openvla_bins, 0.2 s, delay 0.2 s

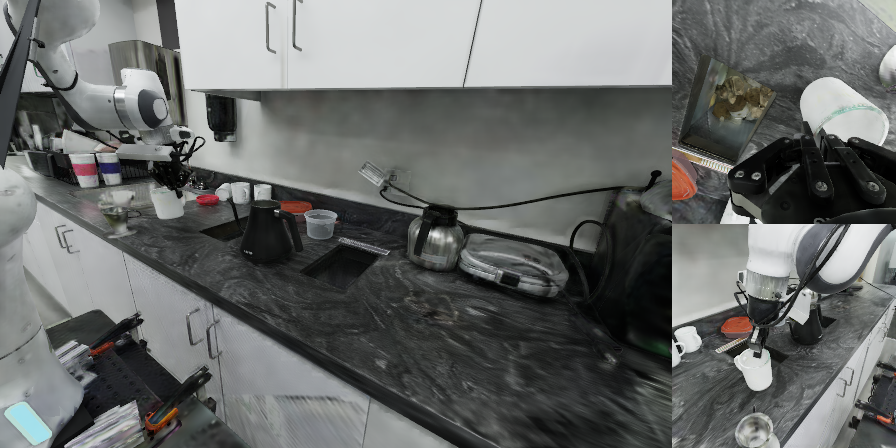R -513 -98 830, -5 84 55, -100 -7 0, 8. Camera 362, 7 -94 -34

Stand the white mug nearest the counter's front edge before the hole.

142 135 116 127 128 129 0
